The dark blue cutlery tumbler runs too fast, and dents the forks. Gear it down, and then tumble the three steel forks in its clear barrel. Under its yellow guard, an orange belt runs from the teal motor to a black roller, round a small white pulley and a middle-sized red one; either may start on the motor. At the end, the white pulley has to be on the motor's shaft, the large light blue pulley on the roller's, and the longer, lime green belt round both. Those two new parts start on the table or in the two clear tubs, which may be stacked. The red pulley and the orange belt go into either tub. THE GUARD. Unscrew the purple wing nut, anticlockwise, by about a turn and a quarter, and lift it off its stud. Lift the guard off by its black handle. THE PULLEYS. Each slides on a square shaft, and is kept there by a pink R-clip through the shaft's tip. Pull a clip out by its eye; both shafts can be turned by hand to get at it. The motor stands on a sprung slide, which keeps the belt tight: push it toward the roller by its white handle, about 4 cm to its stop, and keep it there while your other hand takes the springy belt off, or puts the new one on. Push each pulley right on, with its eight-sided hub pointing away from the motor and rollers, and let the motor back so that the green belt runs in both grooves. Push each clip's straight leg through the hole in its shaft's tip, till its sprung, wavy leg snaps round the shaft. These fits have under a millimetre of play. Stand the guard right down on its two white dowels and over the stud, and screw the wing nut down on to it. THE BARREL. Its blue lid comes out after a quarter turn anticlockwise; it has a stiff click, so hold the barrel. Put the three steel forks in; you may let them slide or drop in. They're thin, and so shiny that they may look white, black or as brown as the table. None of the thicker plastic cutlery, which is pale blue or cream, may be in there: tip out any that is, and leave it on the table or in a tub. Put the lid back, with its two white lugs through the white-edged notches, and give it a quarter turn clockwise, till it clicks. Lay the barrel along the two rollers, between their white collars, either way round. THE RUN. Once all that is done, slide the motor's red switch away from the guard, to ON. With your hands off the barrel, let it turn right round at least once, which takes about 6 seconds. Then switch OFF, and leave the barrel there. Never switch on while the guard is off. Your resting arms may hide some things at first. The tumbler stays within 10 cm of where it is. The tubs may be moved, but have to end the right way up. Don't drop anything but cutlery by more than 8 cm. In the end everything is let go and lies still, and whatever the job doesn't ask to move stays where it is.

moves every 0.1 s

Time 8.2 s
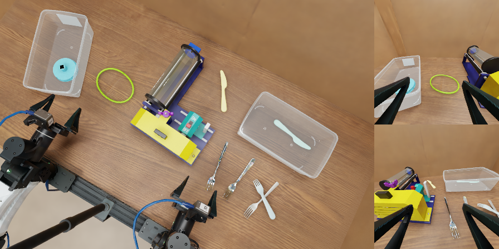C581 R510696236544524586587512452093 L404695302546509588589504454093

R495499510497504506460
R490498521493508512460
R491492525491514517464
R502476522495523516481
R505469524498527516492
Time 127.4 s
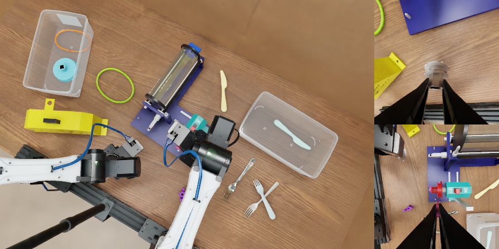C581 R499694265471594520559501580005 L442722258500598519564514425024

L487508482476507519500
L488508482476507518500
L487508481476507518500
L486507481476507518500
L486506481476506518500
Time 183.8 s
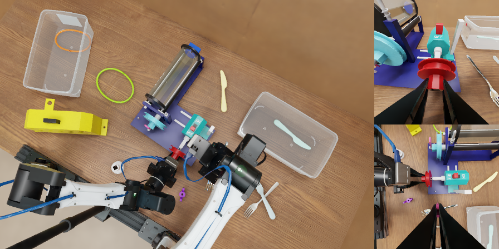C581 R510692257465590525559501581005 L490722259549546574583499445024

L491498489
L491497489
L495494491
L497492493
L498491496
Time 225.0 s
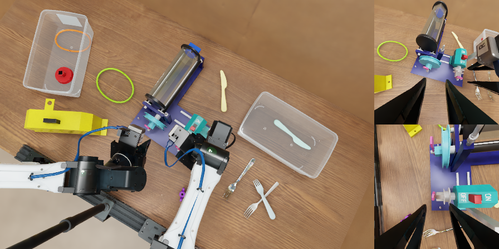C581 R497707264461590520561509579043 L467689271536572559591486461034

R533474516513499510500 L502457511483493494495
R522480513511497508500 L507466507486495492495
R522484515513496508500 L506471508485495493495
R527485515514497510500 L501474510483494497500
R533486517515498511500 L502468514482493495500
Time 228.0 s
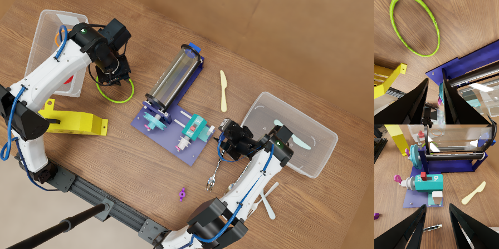C581 R525708276439566543559502581043 L446709323512598484593494537027

L498529522489496498500
L500525522490497497500
L500527525490496496500
L498528522490496497500
L500522517492497497500
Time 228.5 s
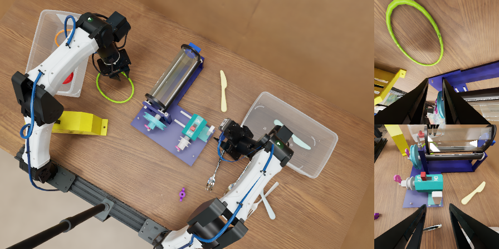C581 R525707276439566543559502581043 L443718330511596474591501542027

L503519512494498496500
L504517509495499496500
L503518507495499497500
L502519506496499497500
L501518506496498497500
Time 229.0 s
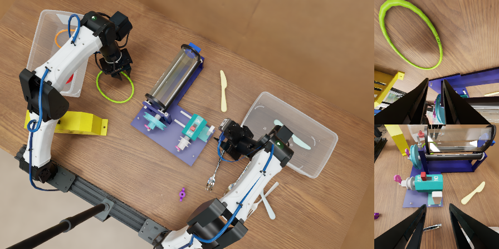C581 R525707276439566543559502581043 L444722332511595472590502543027

L500518506495498497500
L500521505495498498500
L501521505495498498500
L502517505496499497500
L502514505497499497500
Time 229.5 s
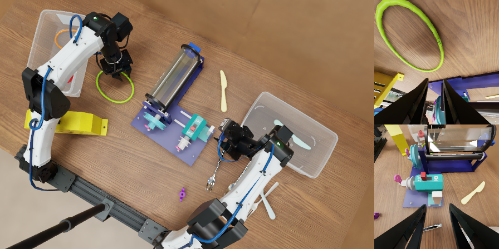C581 R525707276439567543559502581043 L443724332510595470590504543027

L502512505497499497500
L502512505497499497500
L502512505497499497500
L502512506497499496500
L501509504498499497500
L502504503
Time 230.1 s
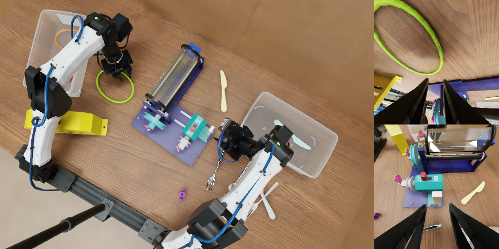C581 R525707276439567543559502581043 L443728333512594467590504544027

L502499501
L502499500
hold
hold
hold
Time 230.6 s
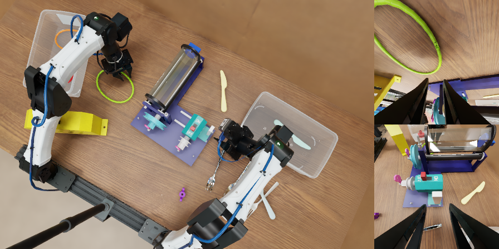C581 R525707276439567543559502581043 L444727333513594467590502544027

hold
L501511502500498499500
L502520504500496499500
L500526501497495500500
L496526496495494501500
L495522495495494502500
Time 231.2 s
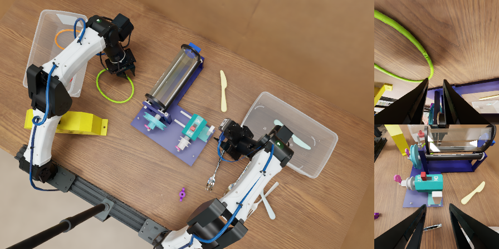C581 R525707276439567543559502581043 L446733337518594472589497546027

L493519493494495502500
L494516493495496502500
L494517493495497502500
L494518492495497503500
L494518492496497503500
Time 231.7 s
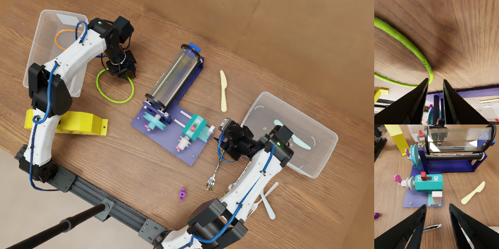C581 R525707276439567543559502581043 L446737337519594471588496547027

L494518492496497503500
L494516492495497503500
L494512493496498503500
L494510493496498503500
L494508494496498503500
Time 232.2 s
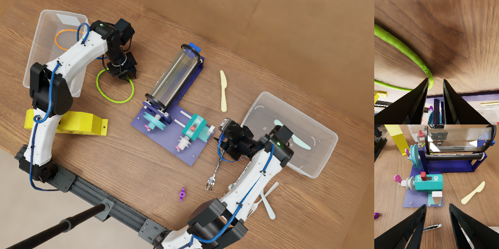C581 R525707276439567543559501581043 L446739336519594470588497547027

L494507494497498503500
L495507495497498502500
L495506495497498502500
L496503496498498502500
L497503497
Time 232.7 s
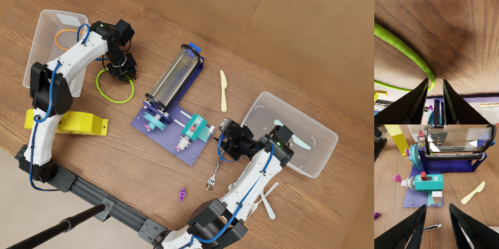C581 R525707276439567543559501581043 L445740336519593469587499549027

L497504497
L497503497
L497504497499500501473
L497503497499500501473
L501503499501501501493
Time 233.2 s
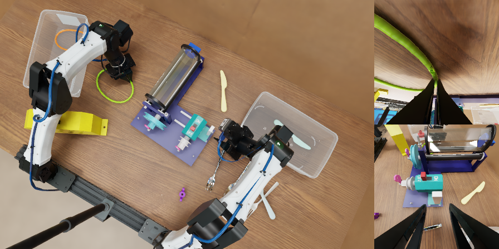C581 R525707276439567543559501581043 L444740335519593467586500550006

L501503499501502501494
L501503499501502501494
L502503499501501501494
L502503499
L502503499
L502503499
L502503499
L502503499
L502503499
L502503499
L502503499
R494504503 L502491499
R489508507499499500500 L502480499
R484512507 L504469500502502500494
R478516506496499503500 L508460504505503498494
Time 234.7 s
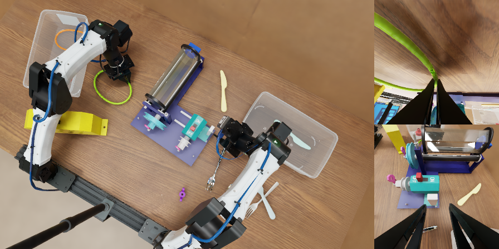C581 R524708280441567545558497581043 L443738333516592463586505550006

R478519504495500504500 L512452502510504496494
R479519503495501504500 L511447496514505495494
R484514499495501504500 L510450496514505495494
R487509497495501504500 L512446489518506494494
R491507496496501503500 L512450482521507494494
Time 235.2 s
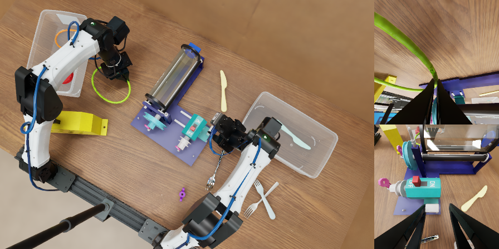C581 R520712282441567544558499581043 L444727330519594473588496547006

R492506495497500503500 L508456479518507496494
R492506495497500503500 L509453478520507496494
R492507495497500503500 L508453478522507495494
R493505496497500502500 L506458480519506497494
R495503498 L506455479520506496494
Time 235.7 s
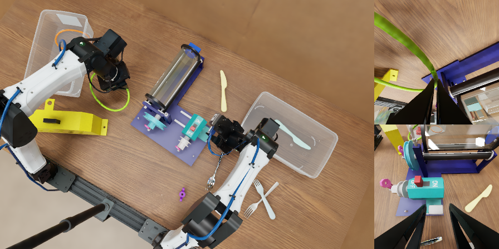C581 R518713281439567542559502581043 L447715320523597491591482537006

R498501499 L507455479522506495494
L505460480519505497494
L506456479520505496494
L505456479522505495494
L504461481519505496494
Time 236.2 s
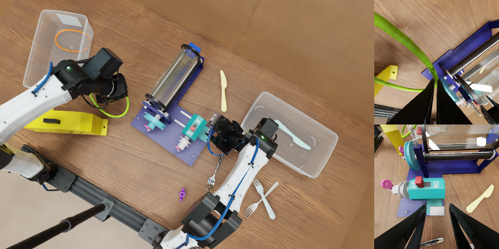C581 R518713281439567542559503581043 L449704310528596509592471525006

L504459479520505495494
L505460477522505494494
L503465480519504495494
L503466477521503492494
L503471473523503490494
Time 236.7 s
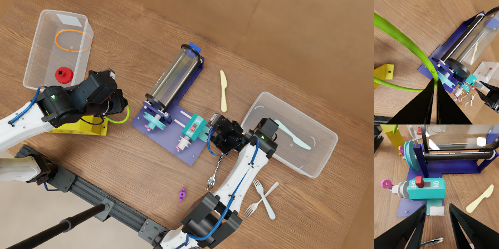C581 R518713281439567542559502581043 L451696300537589528591459510006

L501477476517502493494
L500481476517500491494
L503487473519499488494
L500490475515500491494
L499491476514498489494
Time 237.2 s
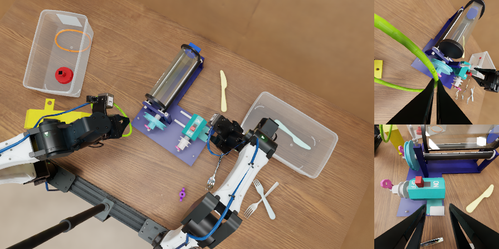C581 R518713281439567542559502581043 L453695287549577540585447497006

L502495476516497485494
L500497476513498487494
L501499478513496486494
L507498477514496482494
L504497483511496486494
